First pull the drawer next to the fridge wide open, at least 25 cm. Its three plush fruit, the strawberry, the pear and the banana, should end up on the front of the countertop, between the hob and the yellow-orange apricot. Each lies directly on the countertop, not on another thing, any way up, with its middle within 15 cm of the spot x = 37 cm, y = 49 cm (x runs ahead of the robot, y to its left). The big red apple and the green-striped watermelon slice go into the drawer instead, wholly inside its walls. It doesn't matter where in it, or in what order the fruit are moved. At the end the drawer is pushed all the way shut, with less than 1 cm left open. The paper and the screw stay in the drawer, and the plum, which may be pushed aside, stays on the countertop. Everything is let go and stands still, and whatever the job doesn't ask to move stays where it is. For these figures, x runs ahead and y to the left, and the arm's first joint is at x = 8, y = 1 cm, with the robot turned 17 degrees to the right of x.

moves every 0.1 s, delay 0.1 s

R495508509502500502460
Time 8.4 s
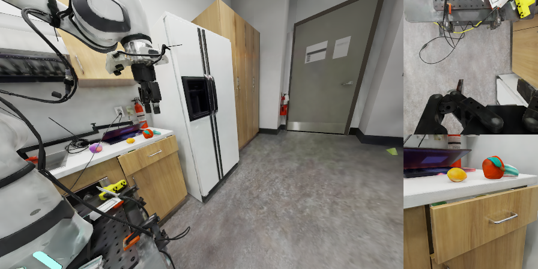C517 R451508363494600498432497574089e371421282

R490516518505500505460
R484525527508500507460
R482530533510499508469
R482532535510499508479
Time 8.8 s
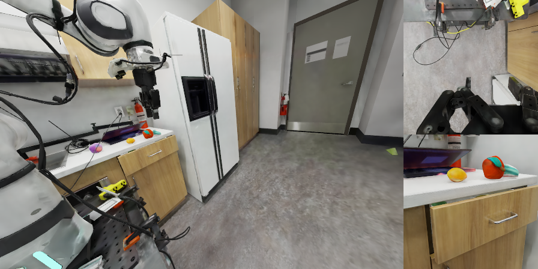C517 R447513369489599502433491573056e373420283

R482532535511499509489
R483531535511499509500
R483531535511500509500
R484531535511500509500
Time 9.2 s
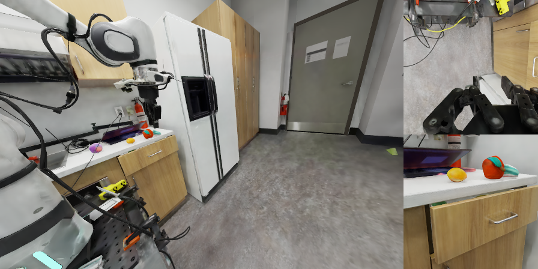C517 R442521377481598510433480572045e377418286

R483531535511500509500
R484531535511499509500
R484531535511499508500
R484531535511500508500
